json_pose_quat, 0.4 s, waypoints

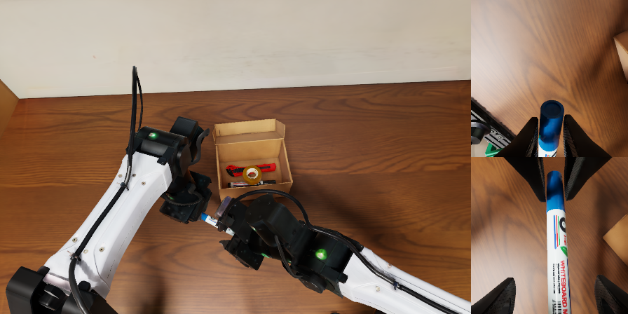R 216 49 166, 35 61 -71, 86 -50 0, 54. L 260 118 167, -11 -17 -98, 88 -48 -2, 16. Camera 43 31 792, 50 0 -87, -4 -100 -2
{"right": {"position": [0.216, 0.049, 0.166], "rotation": [0.190, -0.802, -0.461, -0.329], "gripper": 0.054}, "left": {"position": [0.260, 0.118, 0.167], "rotation": [0.045, 0.855, 0.508, -0.092], "gripper": 0.016}}

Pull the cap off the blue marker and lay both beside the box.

{"right": {"rotation": [0.189, -0.804, -0.459, -0.328], "gripper": 0.050}, "left": {"position": [0.260, 0.119, 0.167], "gripper": 0.000}}
